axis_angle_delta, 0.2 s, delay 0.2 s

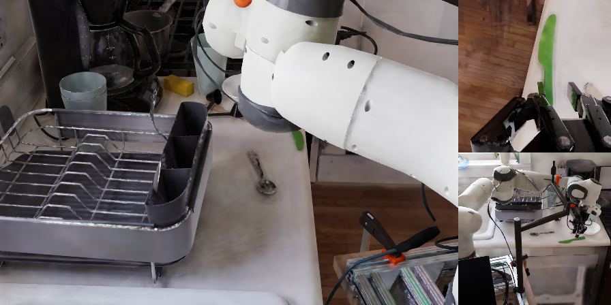R 651 67 39, -24 0 -97, 1 100 0, 36. Camera -437 420 669, 82 -17 -55, -20 -98 0

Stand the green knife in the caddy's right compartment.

position: 0.3 -0.5 0.1; rotation: -0.80 -0.12 -0.59 0.6; gripper: 3.6
